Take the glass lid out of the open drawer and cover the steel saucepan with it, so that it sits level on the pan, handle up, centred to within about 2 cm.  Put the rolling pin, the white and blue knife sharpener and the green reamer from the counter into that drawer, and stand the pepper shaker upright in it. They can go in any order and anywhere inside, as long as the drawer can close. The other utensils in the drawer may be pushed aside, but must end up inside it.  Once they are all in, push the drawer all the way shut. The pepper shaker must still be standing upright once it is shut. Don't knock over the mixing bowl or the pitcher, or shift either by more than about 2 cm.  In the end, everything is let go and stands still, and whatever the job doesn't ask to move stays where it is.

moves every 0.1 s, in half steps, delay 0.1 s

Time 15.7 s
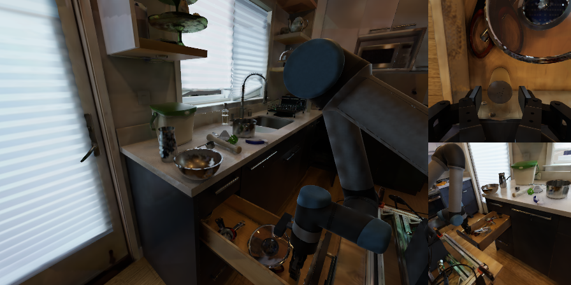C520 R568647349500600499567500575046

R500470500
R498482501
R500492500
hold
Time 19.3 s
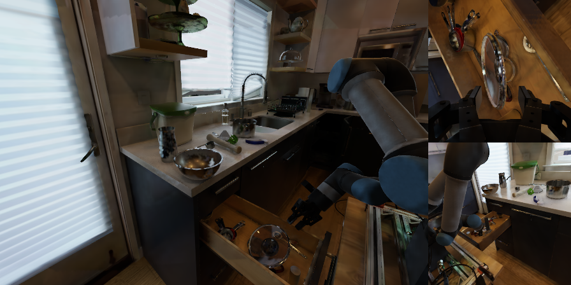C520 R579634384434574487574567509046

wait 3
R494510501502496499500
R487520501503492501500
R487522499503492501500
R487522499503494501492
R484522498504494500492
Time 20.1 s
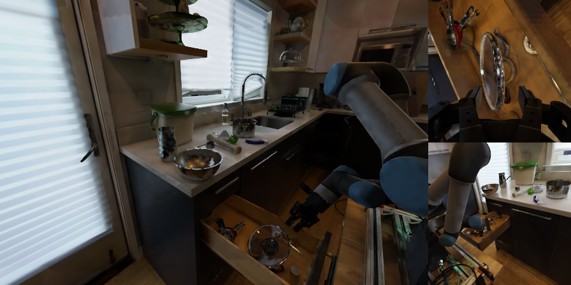C520 R577637384434574486573567513046

R487520499504494500493
R483518496
R483520496
R478522494
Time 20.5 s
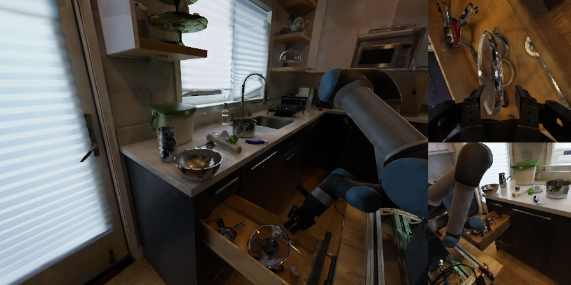C520 R575640384435574486573567516038

R483518496
R486514497
R490512498
R492508497
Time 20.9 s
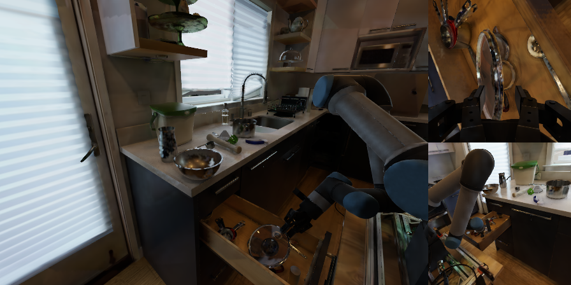C520 R572644383435575486573567516038

R495504498
R496502500
R496502500
hold
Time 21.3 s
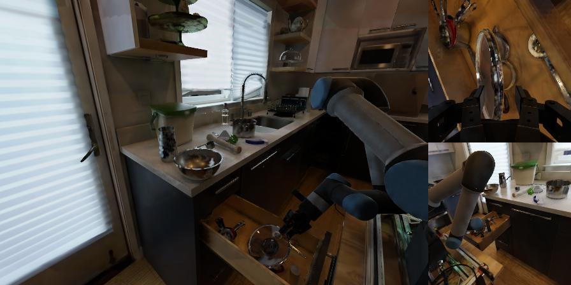C520 R571645383435575486573567516038

hold
hold
hold
R498502501500500500462
R500502500500500500462
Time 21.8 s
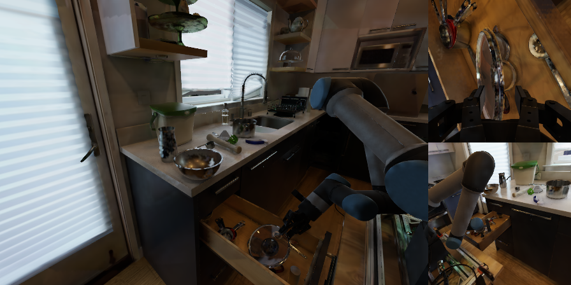C520 R571645383435574486573567516037

R500500500500500500464
R500500500500500500480
R500500500500500500487
R500500500500500500487
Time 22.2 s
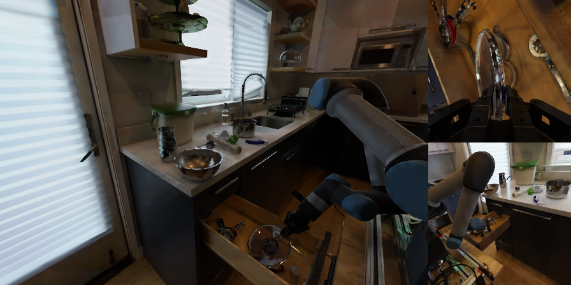C520 R571645383435574486573567516013

R500500500500500500487
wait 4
R500488500
R500476500
R500466500
R501466502
R501466502
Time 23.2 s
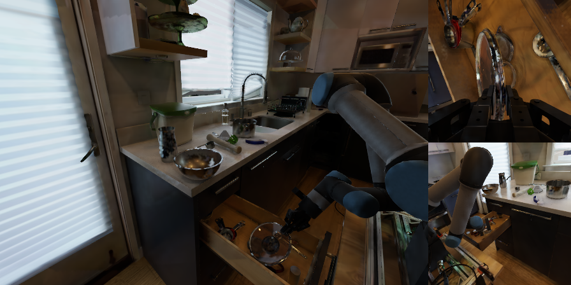C520 R571641383435574485573567516013

R501466502
R500478500
R500490500
hold
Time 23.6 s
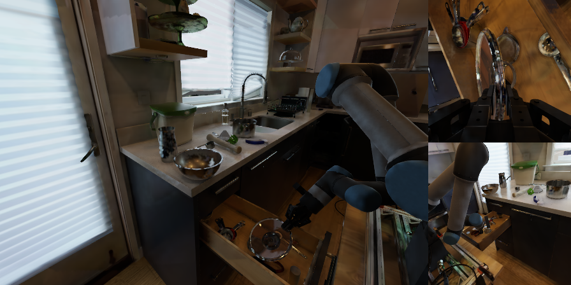C520 R571636383435574485573567516013

hold
R502490514504498500490
R505466552518498506490
R510428605539496509490
R519388651559494512490
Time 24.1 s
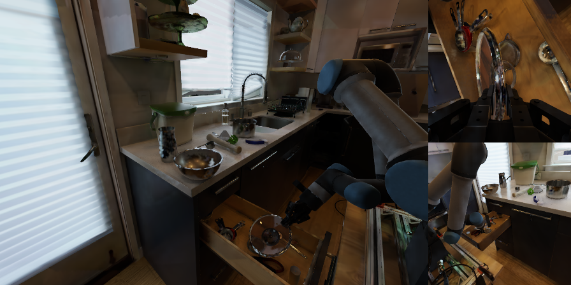C520 R571633388434574490571567521013

R532348680575492512490
R546314689586490509490
R560288681593488504490
R568272658596488496490
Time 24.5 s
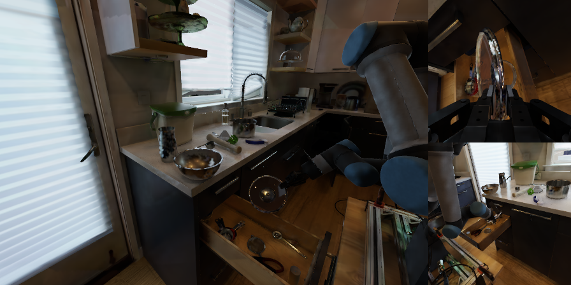C520 R578605419429568519565553554013

R572270628594488490490
R567282595585490485490
R559310566574492484490
R544350542557494486490
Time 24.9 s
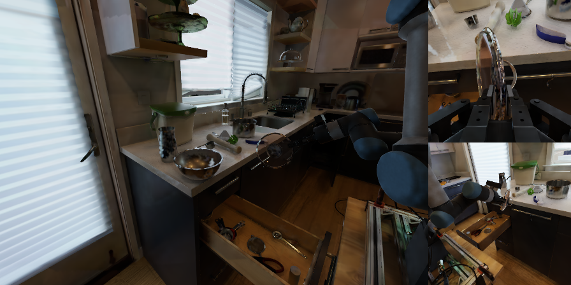C520 R590565441430552549562511577013

R528406520535496491490
R513456510515498496490
R503488503
R501496502
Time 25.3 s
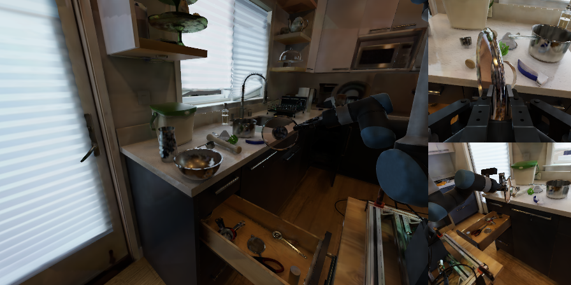C520 R595550445432545557561492579013

R501496502
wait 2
R501496506502498499490
R503492523506498498490
R508486544512498497490
R510480570517498495490
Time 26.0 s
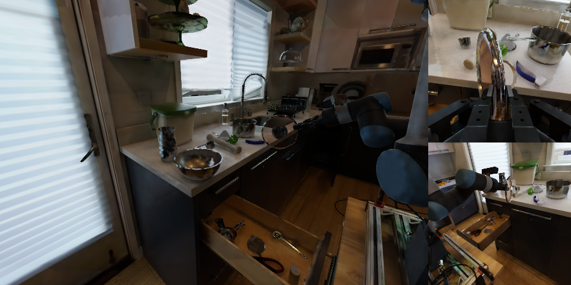C520 R595548447432544558560489579013

R513476590523496492490
R512472610528494490490
R512472623533492490490
R509470633536492489490
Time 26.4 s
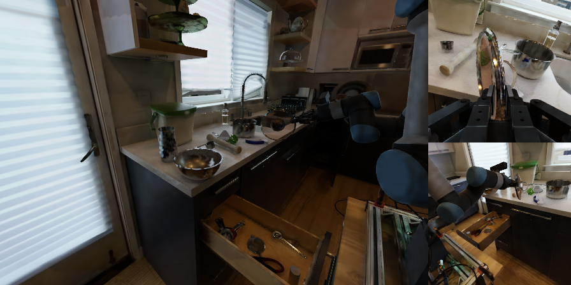C520 R598544464432538563557474578013

R505472639540492487490
R501476643544492486490
R496482643546490487490
R491488641546490487490
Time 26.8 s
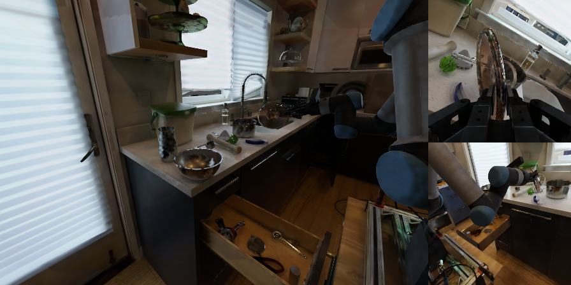C520 R599538490431527568550450571013

R483494633549490488490
R477502623551492487490
R470510608551492487490
R465518596551492487490
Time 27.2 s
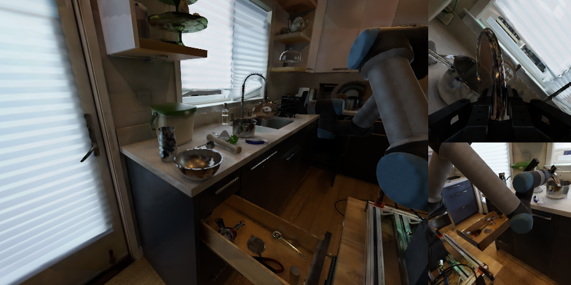C520 R596537514429511570541426553013

R460524580551492487490
R458534564550492489490
R456538549548492490490
R454544535546492491490
